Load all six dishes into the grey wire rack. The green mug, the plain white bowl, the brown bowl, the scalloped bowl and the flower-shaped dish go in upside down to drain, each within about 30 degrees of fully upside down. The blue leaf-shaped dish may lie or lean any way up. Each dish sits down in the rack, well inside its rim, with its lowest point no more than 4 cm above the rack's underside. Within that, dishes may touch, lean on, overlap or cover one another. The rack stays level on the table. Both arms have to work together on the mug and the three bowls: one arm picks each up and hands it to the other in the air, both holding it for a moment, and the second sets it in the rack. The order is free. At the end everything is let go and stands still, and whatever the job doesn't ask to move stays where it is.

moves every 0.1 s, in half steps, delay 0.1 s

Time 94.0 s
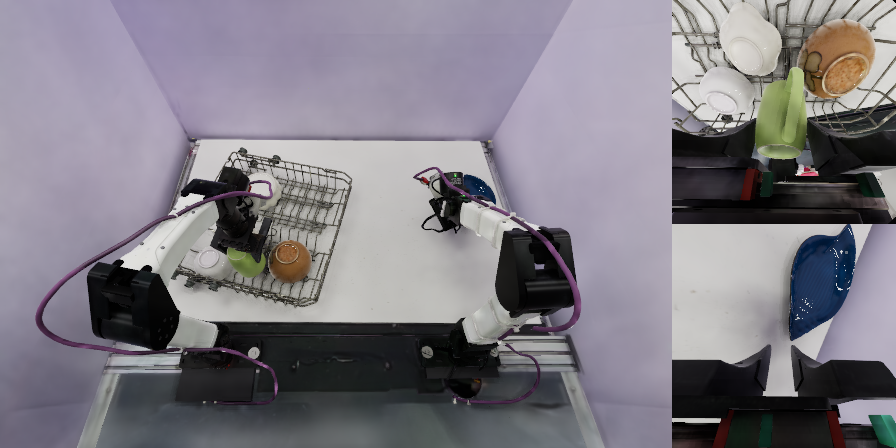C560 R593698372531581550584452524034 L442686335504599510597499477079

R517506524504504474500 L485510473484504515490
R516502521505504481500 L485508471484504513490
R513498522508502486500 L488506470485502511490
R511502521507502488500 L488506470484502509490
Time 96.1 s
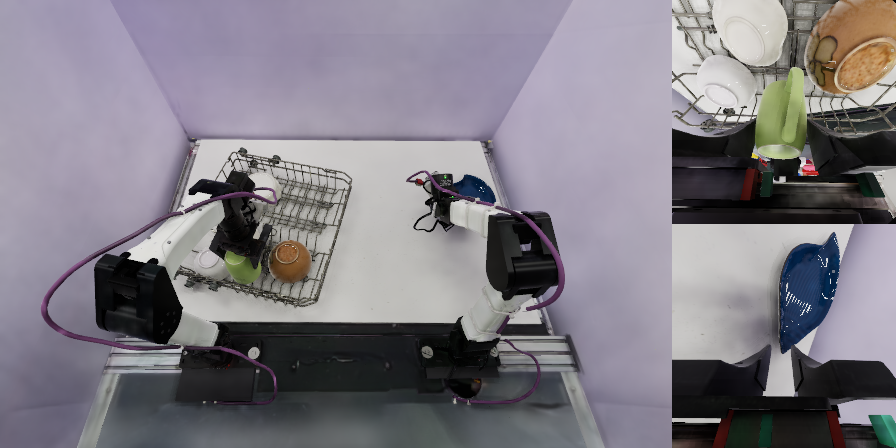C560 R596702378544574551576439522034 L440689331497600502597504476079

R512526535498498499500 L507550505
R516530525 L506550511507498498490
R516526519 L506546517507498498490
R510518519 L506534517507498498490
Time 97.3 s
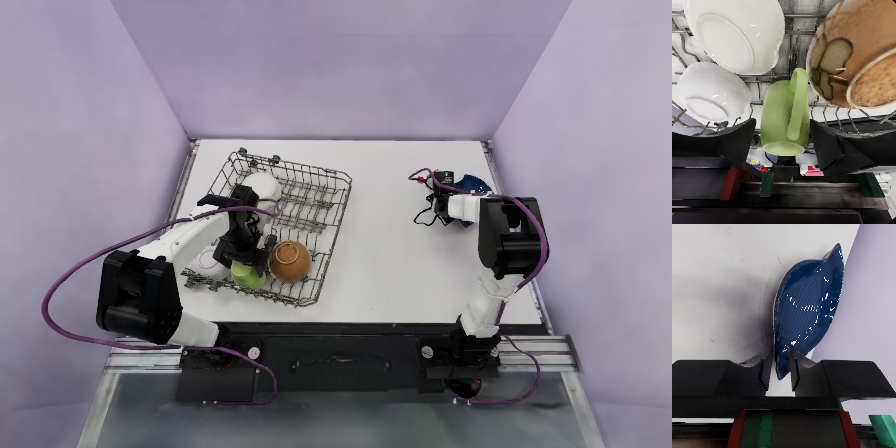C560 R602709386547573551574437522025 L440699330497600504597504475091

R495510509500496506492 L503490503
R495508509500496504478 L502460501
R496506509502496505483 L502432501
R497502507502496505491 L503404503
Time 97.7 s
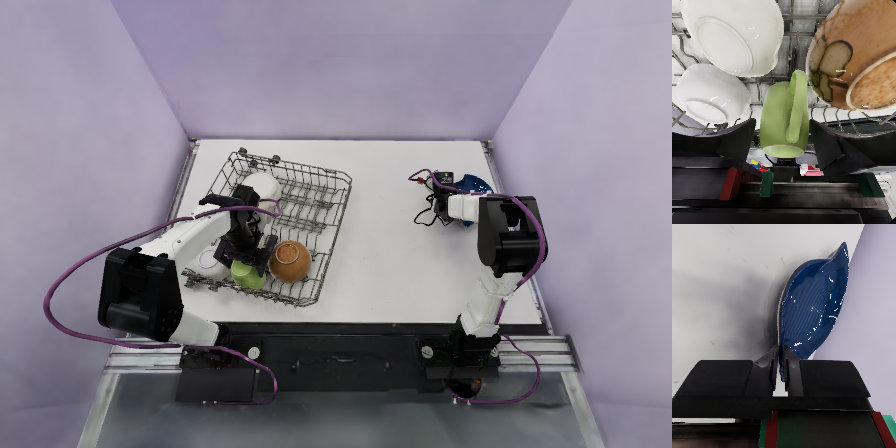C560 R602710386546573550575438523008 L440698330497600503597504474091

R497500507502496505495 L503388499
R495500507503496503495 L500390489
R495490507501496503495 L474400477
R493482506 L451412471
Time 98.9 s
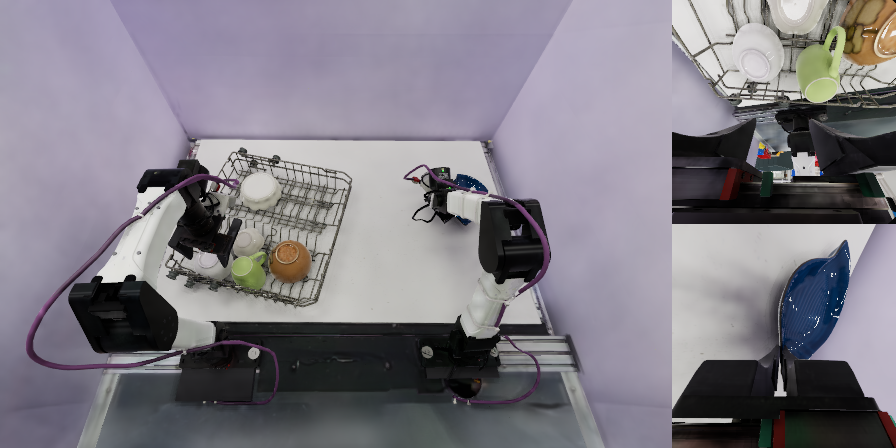C560 R595705384540578548575441532006 L422675327496600501597504478091

R442394512530492501495 L469472492507506498500
R441406503528492500495 L472474494507506498500
R430408497526490499495 L471474493507506498500
R441416499526492499495 L479474494507504498500
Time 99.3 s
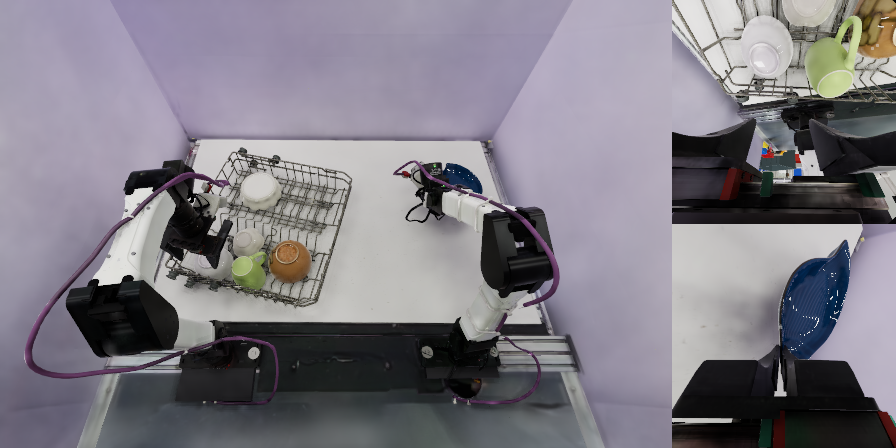C560 R585696385535575557573440534006 L417674326496600501597504477091

R441416497526492499495 L484476496507504498500
R445418494526492499495 L491476496507504498500
R436418488526492499495 L491476496507502498500
R446424490524494499495 L491476496507500498500
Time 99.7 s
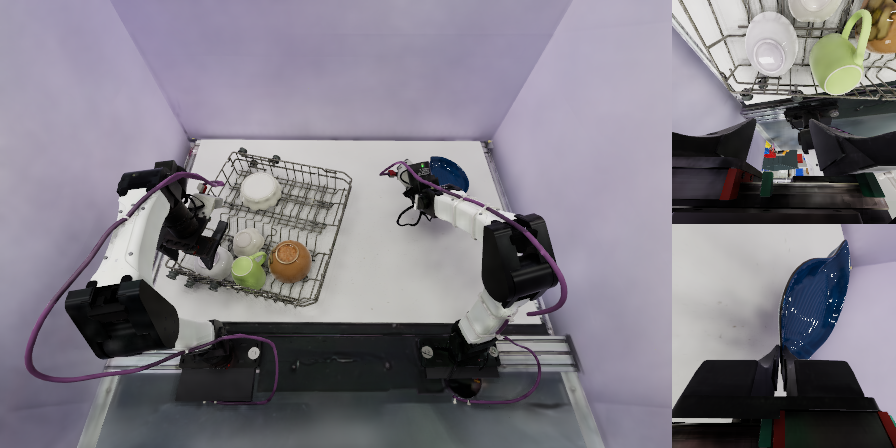C560 R574690384528572563570440538006 L414674326496600501597504475091

R444424489523494500495 L494476498507500498500
R448424491524494499495 L496476499507500498500
R437420491524492499495 L499478497507500498500
R448420495523494500495 L499478497507500498500
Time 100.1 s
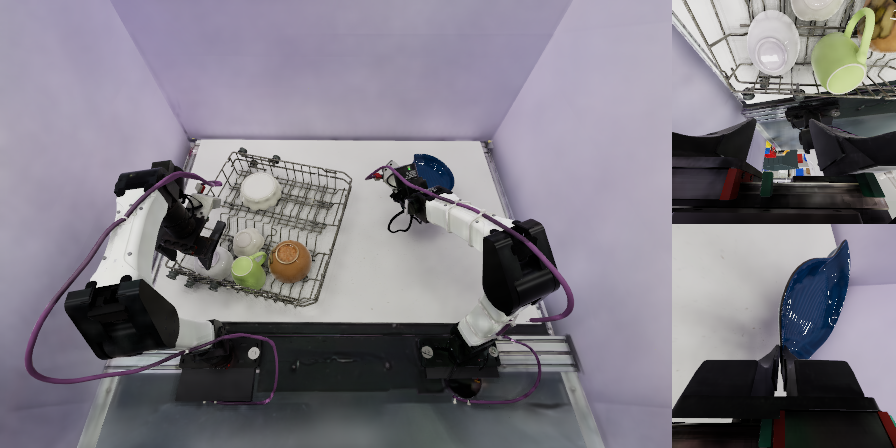C560 R562687382521571567566439544006 L414674325496600501597504475091

R441414499525494501495 L499478497505500498500
R441406503526494504495 L501480498505500498500
R426398504528492504495 L503488499
R436400510529494507495 L503498497
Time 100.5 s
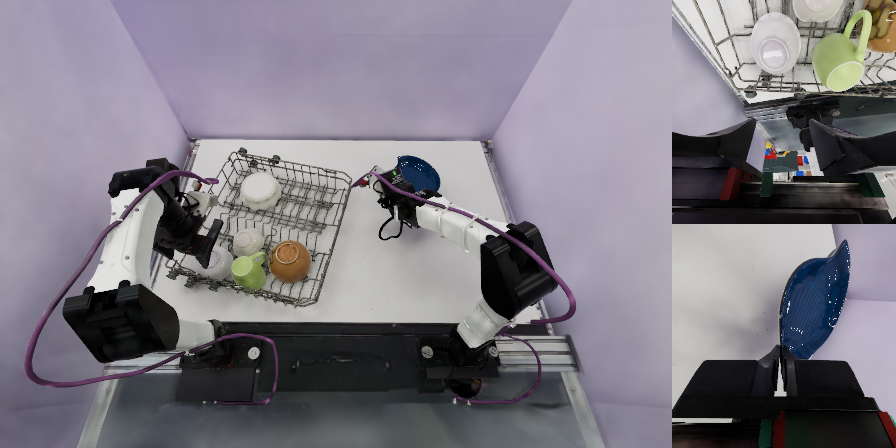C560 R552685379515572568561439551006 L413671325496600503597504476091

R434402509528494506495 L503502499
R437406508526494506495
R426408504522490504495
R436416505522494504495
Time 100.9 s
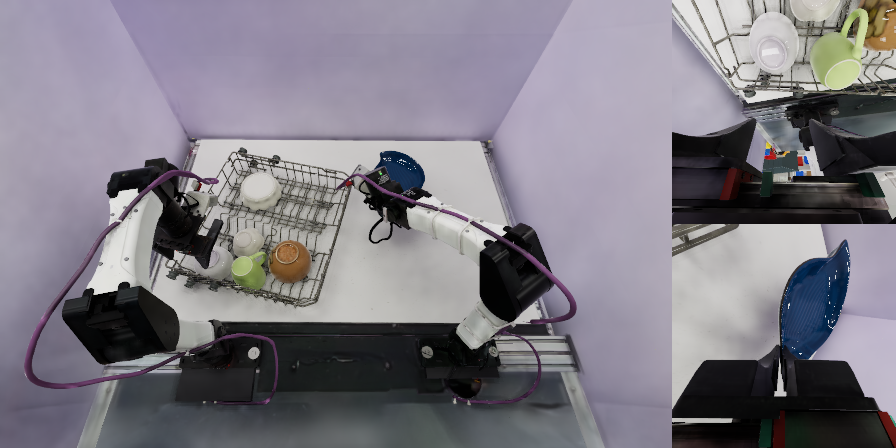C560 R541680379507570571557438554006 L413671325497600503597503475091

R431424506519492505495
R431436506516492504495
R423440505513490501495
R435444503512492502495
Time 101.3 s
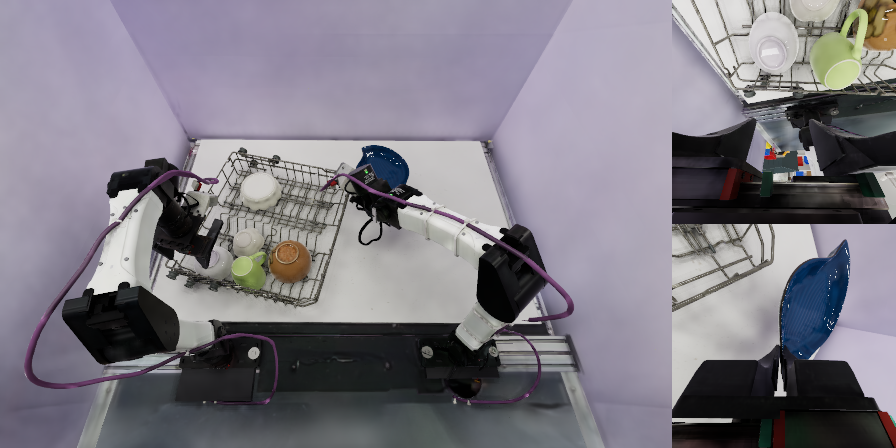C560 R530674378500568573553438558006 L414671325497600503597503475091

R428442503512490502495
R428442503511490504495
R416442502509488504495
R426446502509490504495
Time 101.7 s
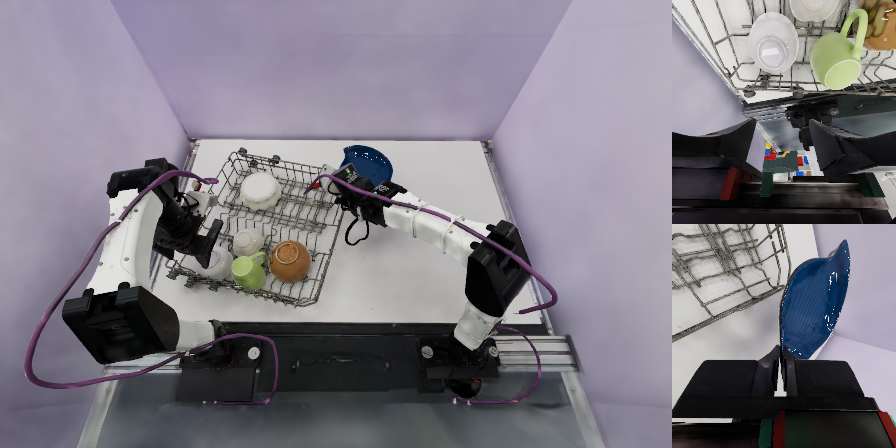C560 R519672377495570572547438563006 L414671325497600503597503475091

R423450499507488505495
R422454496505486504495
R413454499505484504495
R426456497507486505495
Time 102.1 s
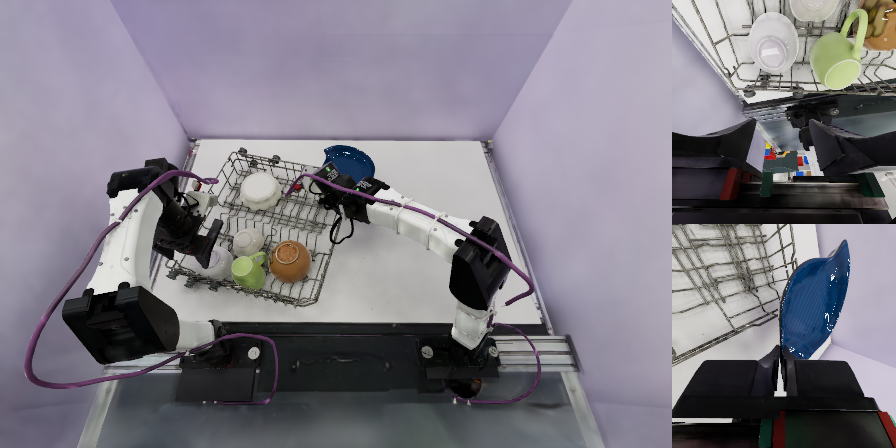C560 R507671376490571570541439568006 L414671325497600503597503475091

R421462493503484503495
R419466493501482503495
R409468497501482503495
R412480496500478504495
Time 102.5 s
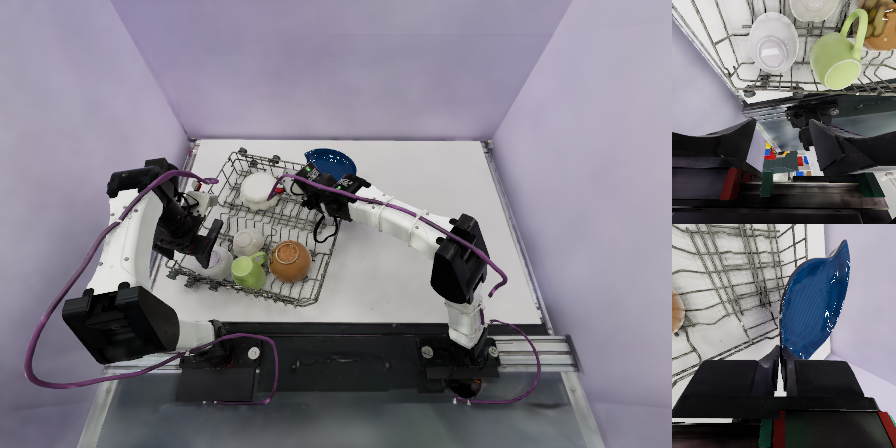C560 R495671375485574566535442573006 L414671325497600503597503475091

R424488490499478504495
R442492490497480501495
R456482498501484503495
R465478502502486505495
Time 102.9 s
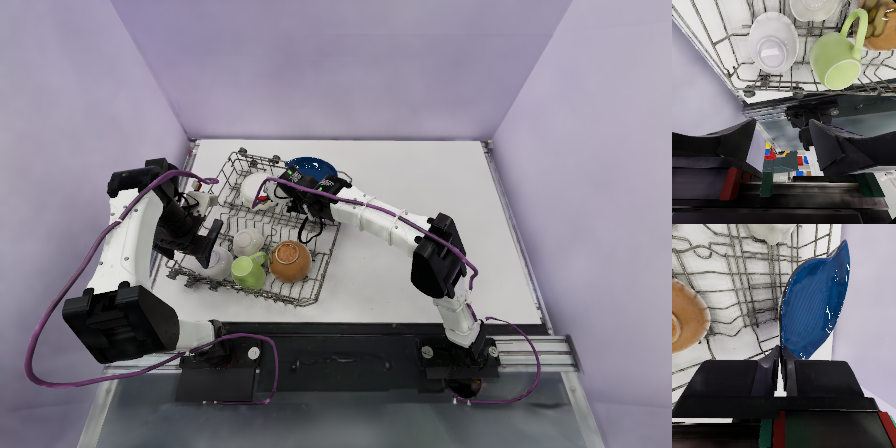C560 R485676374480578559526446580006 L414671325497600503597503475091

R471474502504486506495
R473472503503486508495
R474472505503488508495
R476474508505488508495
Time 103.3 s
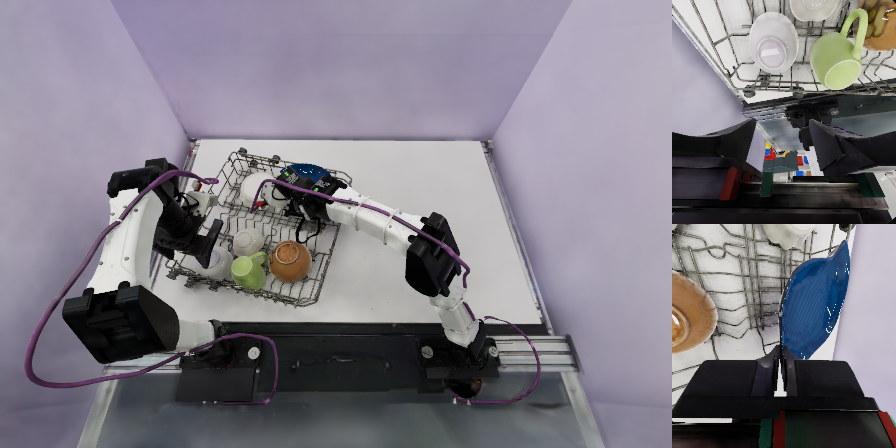C560 R483680373478581554520449584006 L414671325497600503597503475091

R479468509507492509495
R483468511507492509495
R485470511507492509495
R487470512508494507495
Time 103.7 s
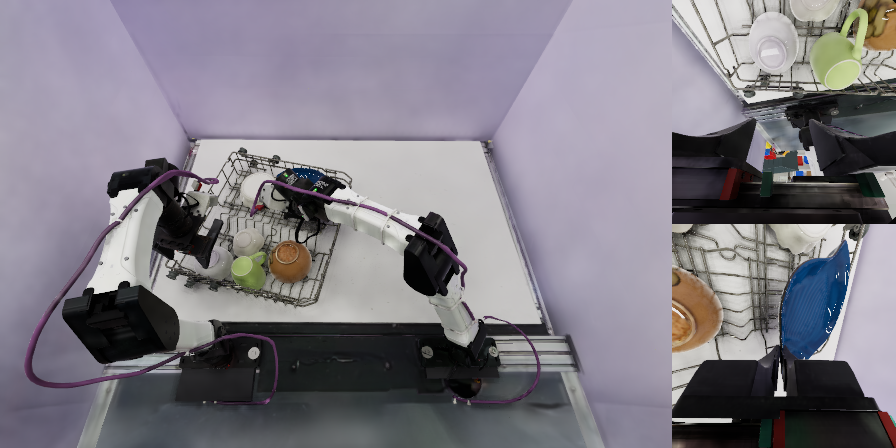C560 R481681372476583551516452586006 L414671325497600503597503475091

R485470511508494507495
R489468513510498508495
R489468513510498508495
R491464514509500510495
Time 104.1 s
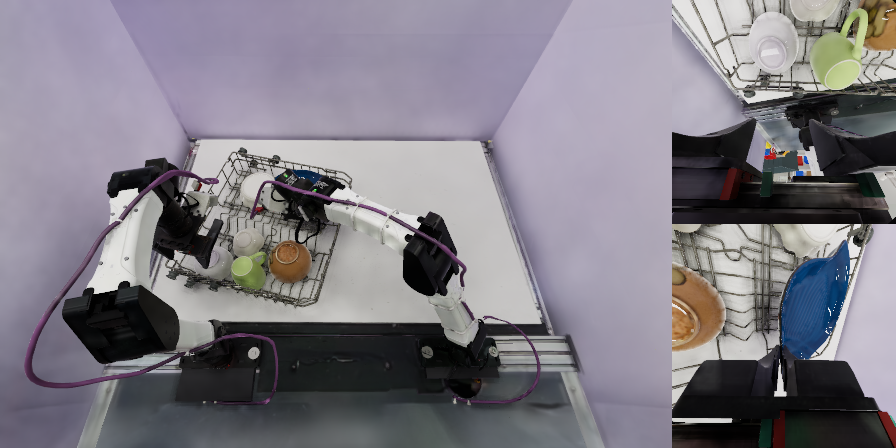C560 R481682371475583549513453587006 L414671325497600503597503475091

R491464514511500511495
R491464514509500510495
R489464513509500510495
R489466511510500508495
